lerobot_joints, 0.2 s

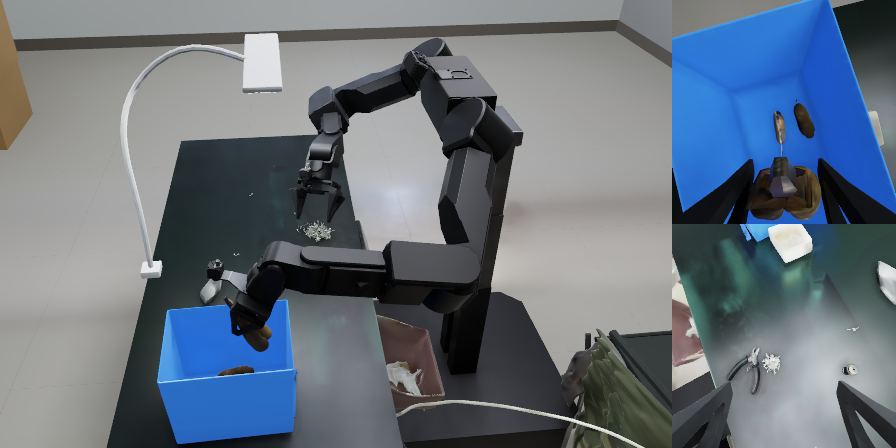R joints -55 28 83 -117 -63 -24 51, 347 43 163, 23 62 -75, 88 -46 -11, 83. L joints 45 -59 -31 73 67 -14 -72, 519 480 221, 46 -12 -88, -24 -97 0, 50. Camera 432 1384 1056, -9 -82 -56, -99 11 0
{"right_j1.pos": -55.3, "right_j2.pos": 28.0, "right_j3.pos": 82.9, "right_j4.pos": -117.4, "right_j5.pos": -63.5, "right_j6.pos": -24.1, "right_j7.pos": 51.4, "right_grip.pos": 83, "left_j1.pos": 44.7, "left_j2.pos": -59.5, "left_j3.pos": -31.1, "left_j4.pos": 72.6, "left_j5.pos": 66.8, "left_j6.pos": -14.3, "left_j7.pos": -71.5, "left_grip.pos": 50}

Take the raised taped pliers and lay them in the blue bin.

{"right_j1.pos": -54.8, "right_j2.pos": 24.7, "right_j3.pos": 84.7, "right_j4.pos": -118.8, "right_j5.pos": -61.9, "right_j6.pos": -30.3, "right_j7.pos": 55.2, "right_grip.pos": 84, "left_j1.pos": 45.6, "left_j2.pos": -57.7, "left_j3.pos": -32.4, "left_j4.pos": 67.1, "left_j5.pos": 64.7, "left_j6.pos": -14.9, "left_j7.pos": -71.0, "left_grip.pos": 8}
